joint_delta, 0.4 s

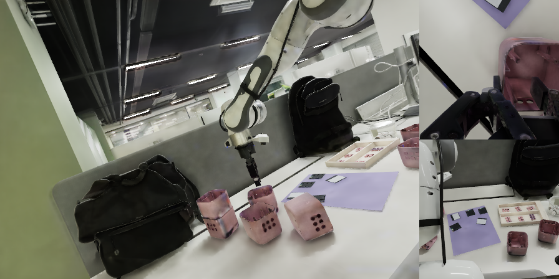R joints 6 46 16 -86 -10 128 -35, 664 236 110, -5 2 -100, -85 52 5, 36. Camera -83 600 399, 95 -30 -7, -31 -88 -36

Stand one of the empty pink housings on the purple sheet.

R501507503513493500498499
